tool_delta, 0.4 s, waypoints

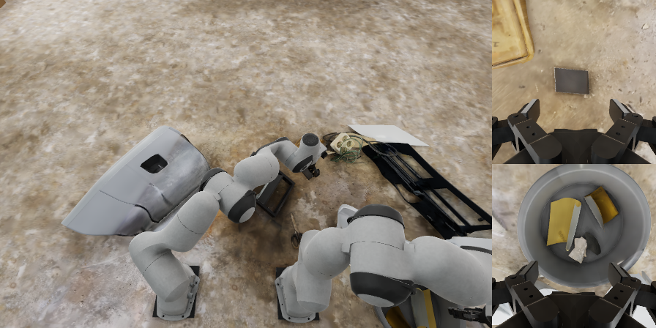R 743 958 41, 0 98 19, -100 -1 1, 85. L 352 1157 706, 20 97 15, 58 0 -81, 85. Camera 1246, 2 84 54, 100 -2 0

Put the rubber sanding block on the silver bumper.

R500500500500500500499 L509496508501501495499
